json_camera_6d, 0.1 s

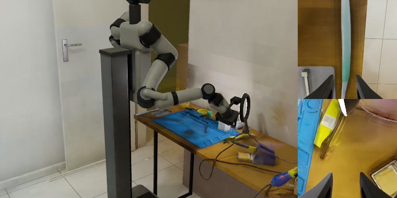R 416 128 1667, 44 62 65, 67 26 -69, 30. L -1 43 2186, -16 96 21, -61 -27 75, 25. Base. Camera 837, 0 -94 -34
{"right": {"position": [0.416, 0.128, 1.667], "rotation": [0.595, -0.745, 0.302, 0.674, 0.257, -0.693], "gripper": 0.030}, "left": {"position": [-0.001, 0.043, 2.186], "rotation": [-0.775, 0.011, -0.631, -0.610, -0.268, 0.745], "gripper": 0.025}, "base": [0.000, 0.000, 0.000]}

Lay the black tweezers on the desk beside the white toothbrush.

{"right": {"position": [0.416, 0.128, 1.667], "rotation": [0.594, -0.746, 0.302, 0.674, 0.256, -0.693], "gripper": 0.030}, "left": {"position": [0.019, 0.027, 2.166], "rotation": [-0.761, 0.056, -0.646, -0.636, -0.262, 0.726], "gripper": 0.025}, "base": [0.000, 0.000, 0.000]}
